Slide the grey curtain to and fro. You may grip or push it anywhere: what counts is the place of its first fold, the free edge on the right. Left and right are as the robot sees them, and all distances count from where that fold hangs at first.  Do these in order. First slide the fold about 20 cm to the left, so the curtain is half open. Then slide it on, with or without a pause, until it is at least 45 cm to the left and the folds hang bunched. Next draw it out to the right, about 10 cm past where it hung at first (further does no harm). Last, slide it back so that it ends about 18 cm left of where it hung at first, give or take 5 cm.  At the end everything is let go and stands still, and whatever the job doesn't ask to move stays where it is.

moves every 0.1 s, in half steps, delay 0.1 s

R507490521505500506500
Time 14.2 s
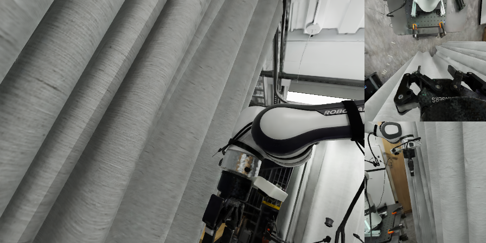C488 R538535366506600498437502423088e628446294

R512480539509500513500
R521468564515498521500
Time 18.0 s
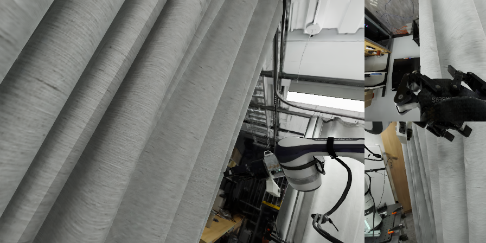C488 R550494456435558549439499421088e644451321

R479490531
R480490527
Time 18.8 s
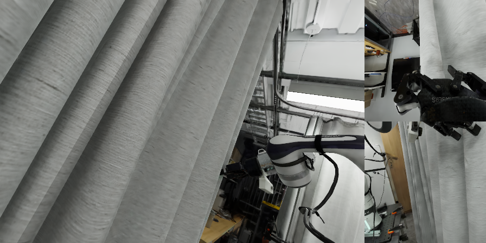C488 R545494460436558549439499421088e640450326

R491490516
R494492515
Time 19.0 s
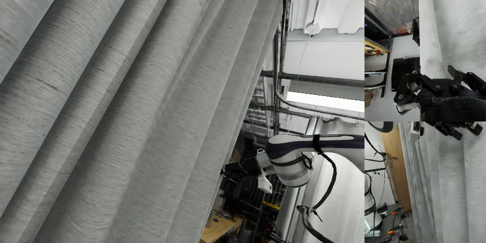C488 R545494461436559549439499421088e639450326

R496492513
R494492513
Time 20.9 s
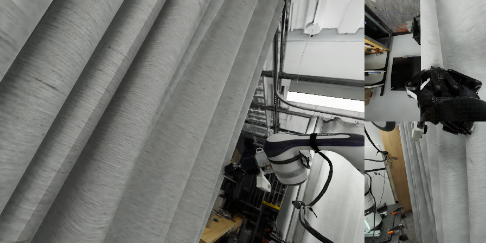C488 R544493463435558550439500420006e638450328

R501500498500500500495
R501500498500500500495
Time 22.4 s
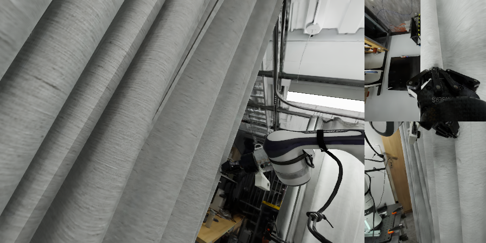C488 R536493448435557550440502420004e639448319

R461500410
R468500424
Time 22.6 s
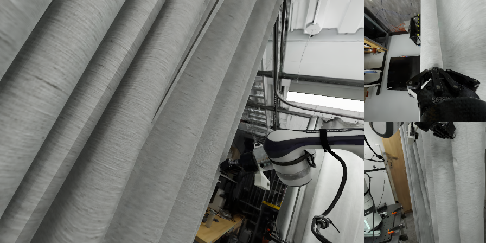C488 R533493442435557550440502420004e639448316

R468500422
R467500420
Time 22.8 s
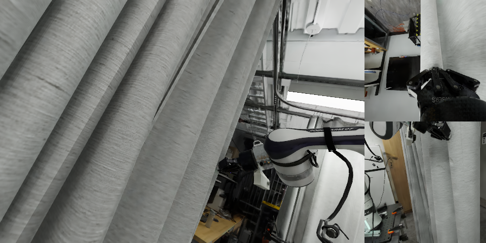C488 R531493437435557549441502420004e639448313

R461500412
R469500427
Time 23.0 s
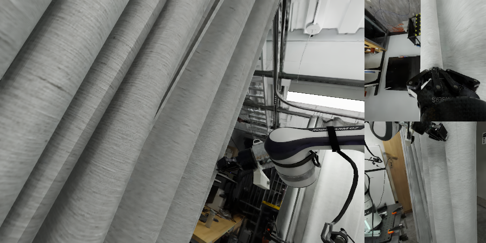C488 R529493433435557549441502420004e639448311

R468500424
R468500422
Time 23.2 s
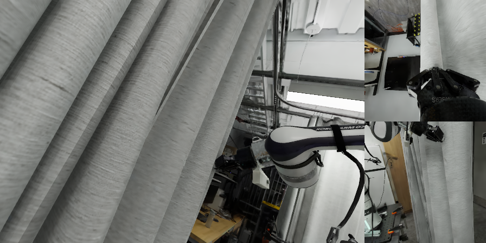C488 R526493427435557549441502419004e639448308

R465500413
R472500430
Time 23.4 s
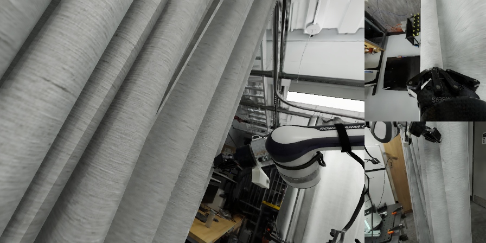C488 R522493421435558549441502419004e639448304

R471500427
R470500425497504503496
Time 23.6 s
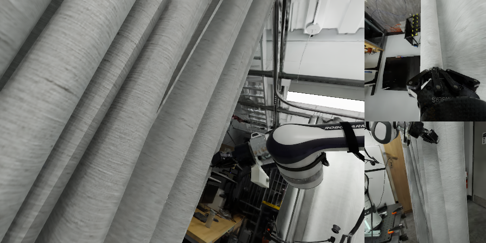C488 R520493417434558549441502419004e639448302

R464500415497504503496
R472500430497504503496
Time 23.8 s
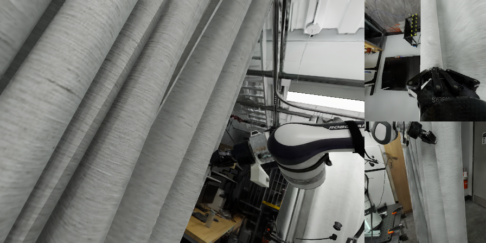C488 R518493411434558549441502419004e639449299

R473500428497506503496
R471498427497506503496
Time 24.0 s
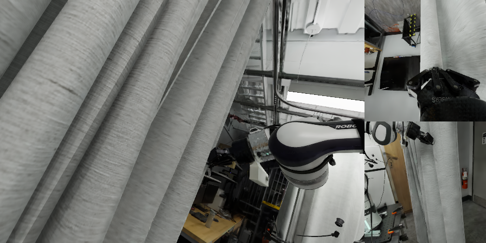C488 R515493406434557548442502419004e639449296

R466498417497508503496
R473498434497506503496
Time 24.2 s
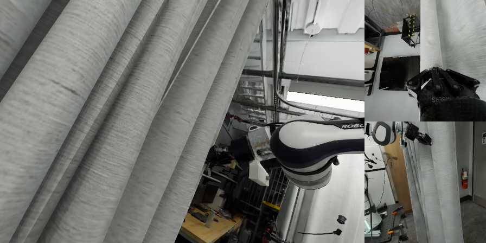C488 R511493399434558548442501419004e639450293

R472498432498506501496
R472498430498506501496
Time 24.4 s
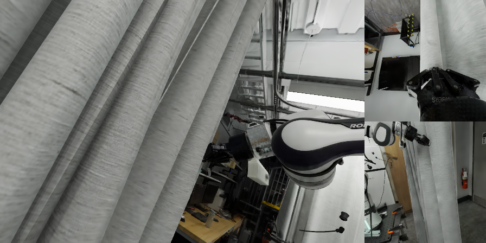C488 R509493395434558548442501419004e638450291

R467498420498508501496
R475498436498506501496
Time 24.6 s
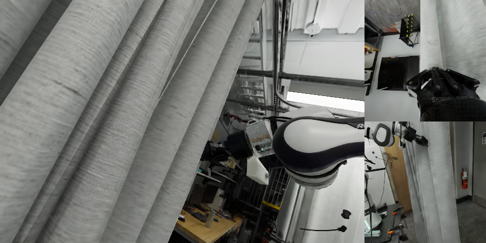C488 R507493390434557548442501419004e638451288

R475498435498506501496
R474498432498506501496
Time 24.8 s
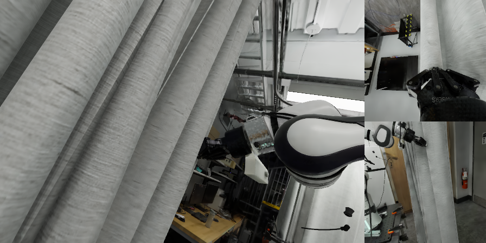C488 R503493383434557548442502418004e638451285

R468498422498508501496
R476498437496508501496
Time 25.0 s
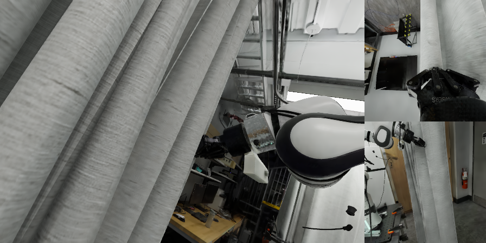C488 R501493379433557548442502418004e637452284

R475498435496508501496
R474498432496508501496
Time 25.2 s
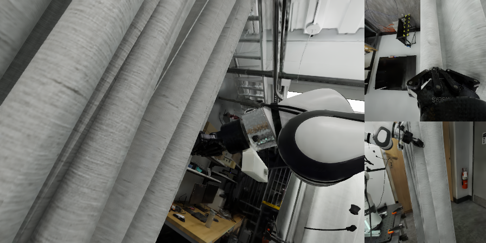C488 R498493373433557548442502418004e637453281

R468498422496508501496
R474498438496508501496
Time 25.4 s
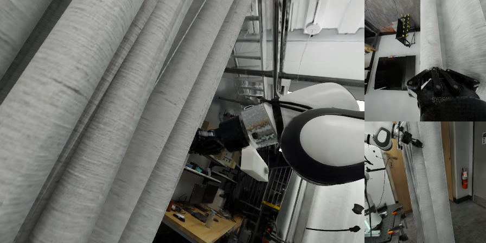C488 R496493368433557548442502418004e637454279

R473498436496508501496
R469498435496508501496
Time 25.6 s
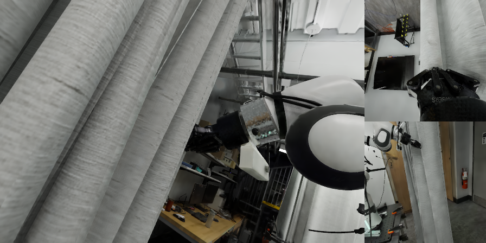C488 R494493362433557548442502418004e637455276

R461498426496508501496
R467498441496508501496
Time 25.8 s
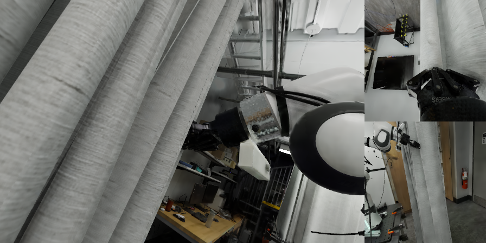C488 R492493357433557548442502418004e637456274

R470498446496508501496
R469498447494508500496
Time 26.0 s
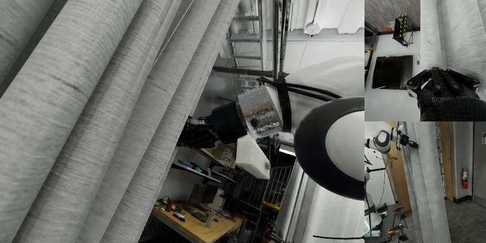C488 R488493351433556549442502418004e636457272

R488498484494508500496
R507498521494508500496
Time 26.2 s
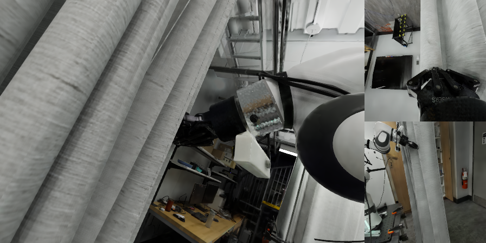C488 R487493347433556549442502418004e636457271

R525498559494508500496
R538498586494508500496
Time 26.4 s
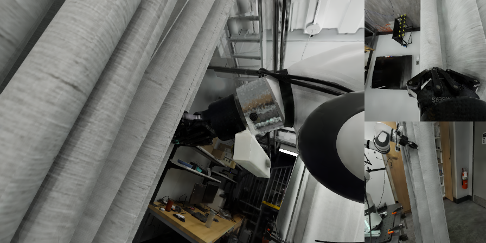C488 R487493348433556549442502418004e636457271

R545498603496506501496
R536498583
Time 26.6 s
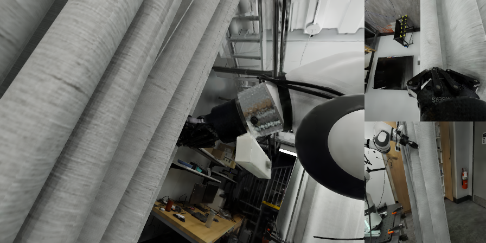C488 R490493354434557549441501419004e636457272

R533498580
R531498580
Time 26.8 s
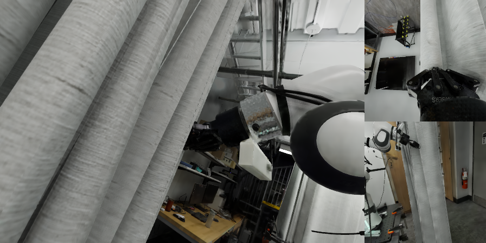C488 R494493360435557550440501420004e637456274

R535498589
R528498575
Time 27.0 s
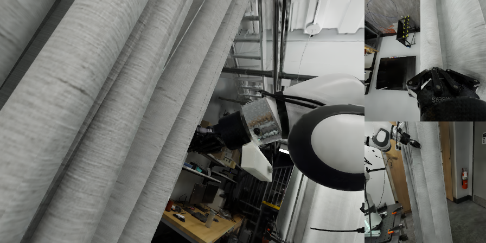C488 R497493366435557549440501420004e637455276

R530498577
R531498582
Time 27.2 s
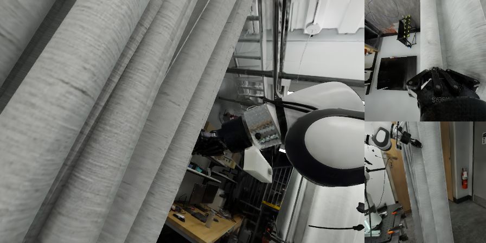C488 R500493372435557549440501420004e638454278

R534498591
R528498577
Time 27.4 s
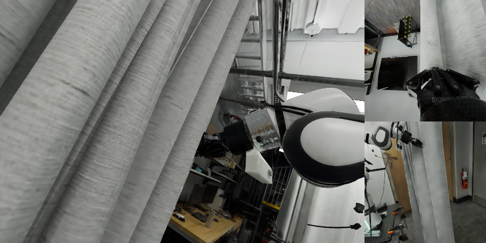C488 R503493377435557549440501420004e639454281

R527498579
R528498583
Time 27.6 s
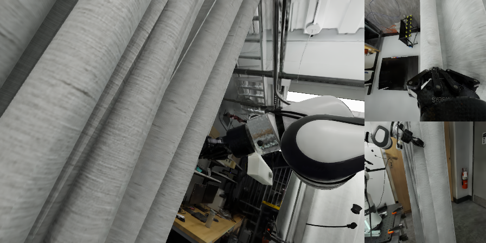C488 R505493381434557549440501420004e639453282

R532498592
R525498580
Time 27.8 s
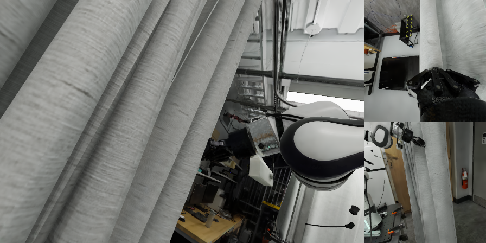C488 R508493386434557549440501420004e640453285

R526498584
R527498587
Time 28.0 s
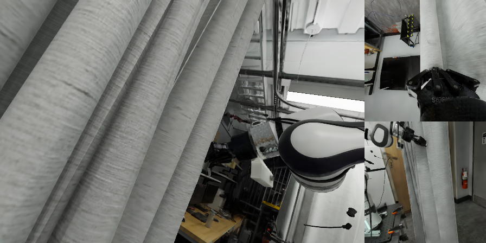C488 R511493392434557549440501420004e641452288

R531498596
R524498584
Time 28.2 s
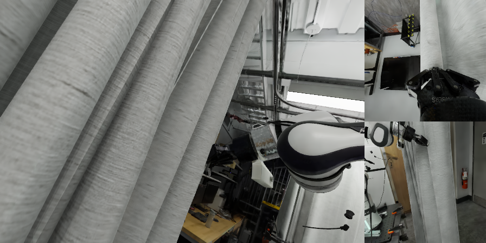C488 R513493396434557549441500420004e641451290

R525498586
R526498591
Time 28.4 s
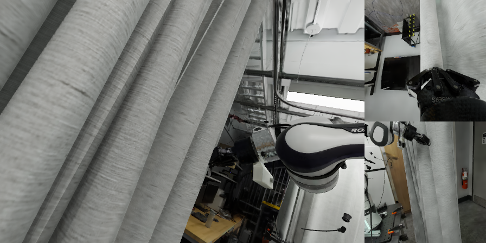C488 R516493402434557549441500420004e641451293

R532498599
R526498584
